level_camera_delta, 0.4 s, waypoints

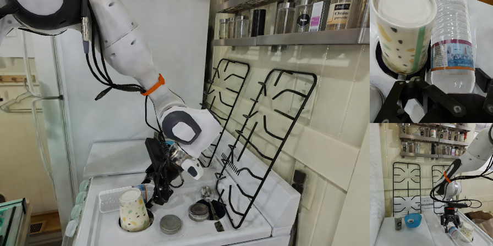R -109 466 615, -60 80 -5, -36 -21 91, 80. Camera 488, 1 32 95, 100 -5 0

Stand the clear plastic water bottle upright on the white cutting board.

R499497500500500500499
